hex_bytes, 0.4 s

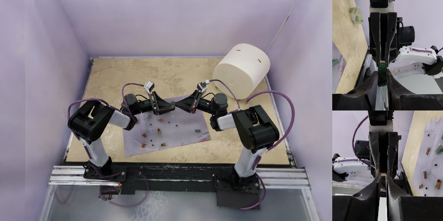R 33 739 448, -92 -3 39, 3 99 13, 7. L 4 742 433, 97 -4 26, 0 -99 -14, 13. Camera 915, -3 87 48, 100 3 0

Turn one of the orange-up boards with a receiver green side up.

800805800800800800AE48067F68077FE7FE817FFF
